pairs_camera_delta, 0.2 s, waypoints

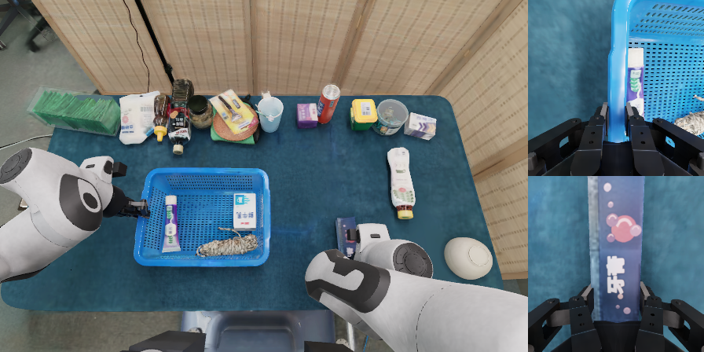R 240 243 783, -2 30 95, 100 1 2, 44. L -329 101 757, 24 36 90, 97 -10 -22, 17. Camera 850, 0 -38 -93

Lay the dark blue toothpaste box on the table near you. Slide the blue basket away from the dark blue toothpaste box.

R: position x=+1 y=-2 z=+3 rotation rx=-0.7 ry=-0.3 rz=+0.5 grip=+25 | L: position x=+1 y=-1 z=+0 grip=+37
